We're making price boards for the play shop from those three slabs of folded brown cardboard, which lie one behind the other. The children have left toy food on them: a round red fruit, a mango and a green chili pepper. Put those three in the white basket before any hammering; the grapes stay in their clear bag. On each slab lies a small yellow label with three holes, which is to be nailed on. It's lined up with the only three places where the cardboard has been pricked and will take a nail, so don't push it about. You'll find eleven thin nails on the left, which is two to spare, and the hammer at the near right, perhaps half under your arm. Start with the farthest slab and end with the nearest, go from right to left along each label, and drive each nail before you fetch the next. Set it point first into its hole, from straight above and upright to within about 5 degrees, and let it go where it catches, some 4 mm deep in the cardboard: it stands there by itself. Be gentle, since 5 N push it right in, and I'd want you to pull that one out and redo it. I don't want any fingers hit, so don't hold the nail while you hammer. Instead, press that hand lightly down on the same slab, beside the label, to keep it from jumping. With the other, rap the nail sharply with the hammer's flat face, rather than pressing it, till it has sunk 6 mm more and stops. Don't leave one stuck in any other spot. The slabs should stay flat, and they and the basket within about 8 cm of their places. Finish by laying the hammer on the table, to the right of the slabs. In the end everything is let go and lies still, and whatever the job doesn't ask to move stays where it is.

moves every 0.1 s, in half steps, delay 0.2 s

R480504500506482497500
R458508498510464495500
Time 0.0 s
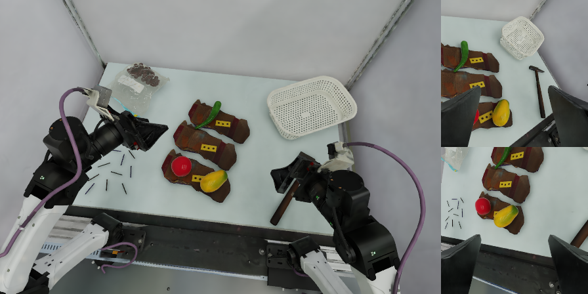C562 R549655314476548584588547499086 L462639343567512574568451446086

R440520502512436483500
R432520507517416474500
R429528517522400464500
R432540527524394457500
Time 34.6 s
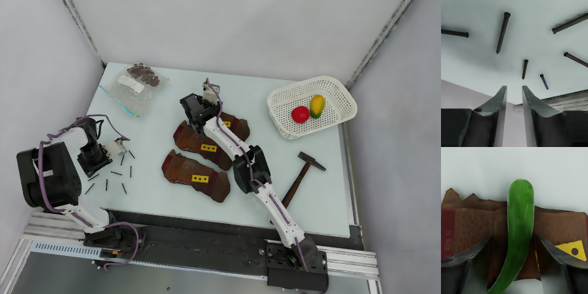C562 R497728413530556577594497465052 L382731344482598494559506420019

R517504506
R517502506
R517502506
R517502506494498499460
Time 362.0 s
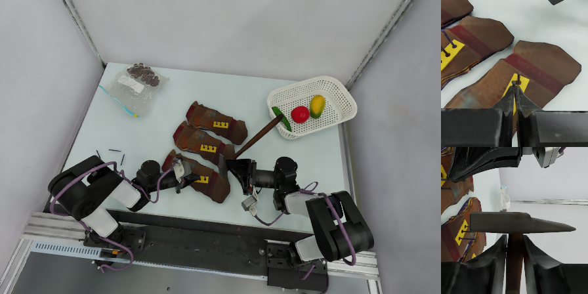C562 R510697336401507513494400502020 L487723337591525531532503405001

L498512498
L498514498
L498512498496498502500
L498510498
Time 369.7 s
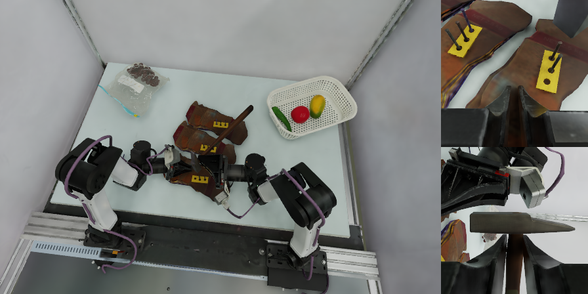C562 R487700341400502507497400492020 L478729349595526517517501401009

R503510494 L496508500
L498508500
L498508500
R500496502 L496508500
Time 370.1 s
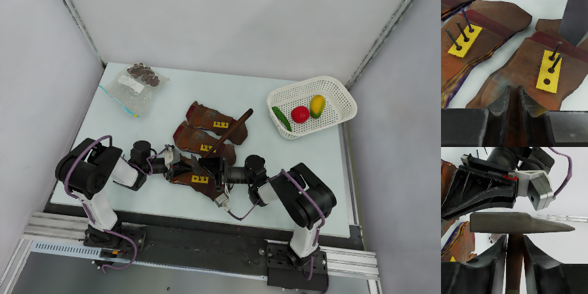C562 R488703339400505506495400496020 L478729349595526517517501401009

R500496502 L498508500
R500496502 L498508500
R500496502 L498508500
R500496502 L496508500
L498508500
R500496500 L498508500
L498508500
L498508500
L498508500
L496508500
L496508500
L498508500
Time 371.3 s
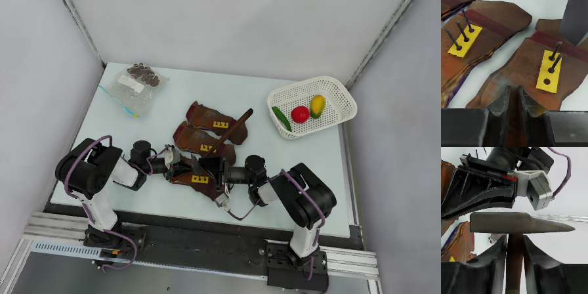C562 R488702339400504506496400495020 L478729349595526517517501401009

L498508500
R510490499 L503492506506500499500
R522480498498502498490 L507474513514504495500
R545470491496504498490 L510442521525504491500
R565462489494506497490 L515412527537504486500
R579472490492506497490 L505406526537504488500
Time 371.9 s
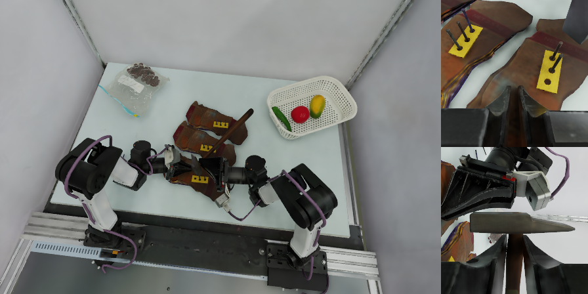C562 R489701339400504507496400495020 L478729349595526517517502401009

R579490488485506495490 L494408525535504490500
R565514485483502494490 L453434549523480506500
R551526483481500492490 L414462567508458519500
R535526486483498494490 L386486562487430533500
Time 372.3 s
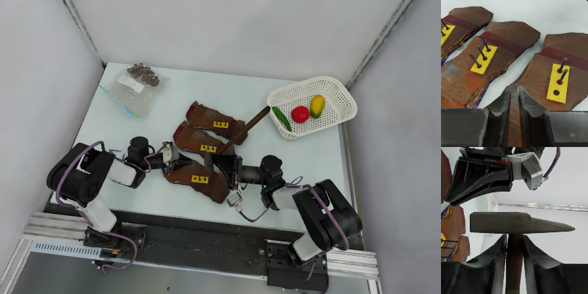C562 R500693338401503513496400494020 L478720353595521521518514403009

R525524487485496495490 L373500551474410543500
R515518490490496497490 L382500528466406542500
R509516491492496497490 L389500517463406536500
R505514491494496497490 L399498510458410526507
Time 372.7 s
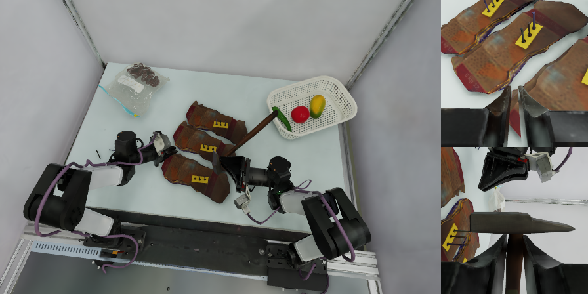C562 R506695337401505515495400499020 L462716363580535549546517413009

R503512492494496497490 L406496508458412520507
R503512494494496499490 L412494503455414513509
R503512494494496499490 L420490500457416508500
R504510496 L425488498454418503506
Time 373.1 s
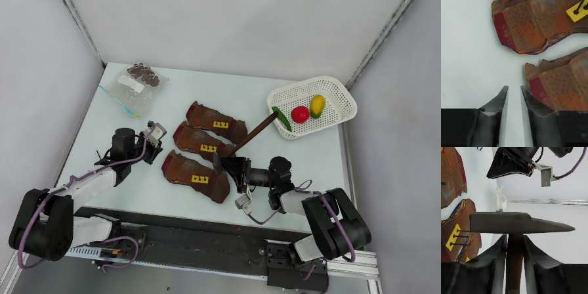C562 R506695337401506514494400501020 L448716365547557567575514435016

R504510498 L429490495454418499500
R502508498 L433496495449418493506
R500506498 L431502491447418491500
L431502493446418487500
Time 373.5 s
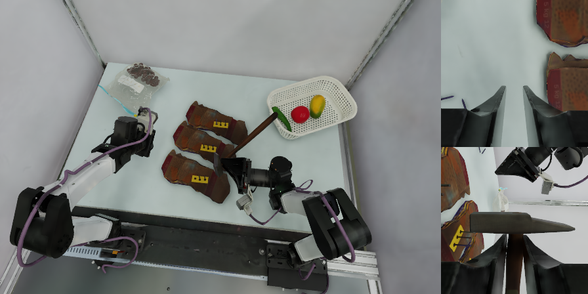C562 R506696336401506513494400502020 L438714367520574565593506464022

L435502493448418483500
L439502492447420477500
L443504492449420475500
L443506492449420471500
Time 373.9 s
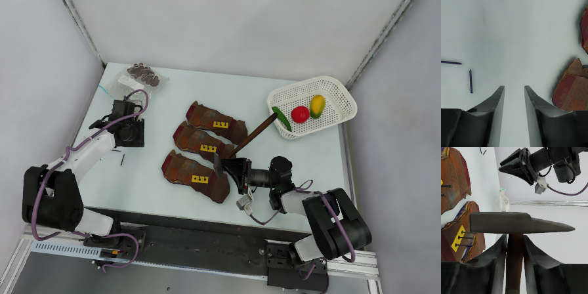C562 R507696336401506512494400503020 L428714368501588547600498501025

L449506493450420467500
L447510497454424465500
L444512504458426464500
L446518504464432463500
